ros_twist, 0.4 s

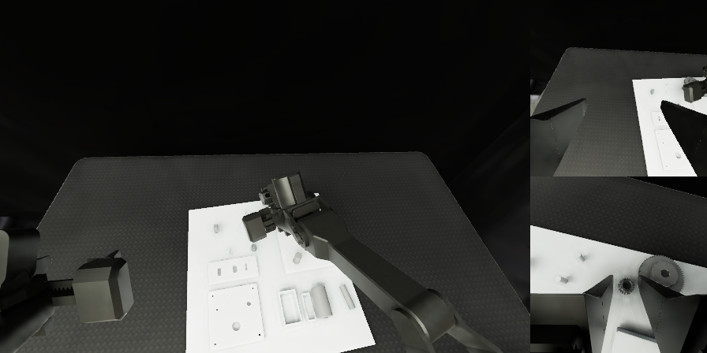R 547 -33 42, 59 23 -77, 36 -93 0, 28. L 354 254 277, 75 2 -66, 3 -100 1, 86. Camera 232 25 602, 61 -6 -79, -7 -100 3

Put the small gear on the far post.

right_twist: {linear: {x: 0.001, y: -0.002, z: -0.010}, angular: {x: 0.00, y: 0.00, z: 0.00}}
right_gripper: {position: 0.028}
left_twist: {linear: {x: 0.000, y: 0.000, z: 0.000}, angular: {x: 0.00, y: 0.00, z: 0.00}}
left_gripper: {position: 0.086}
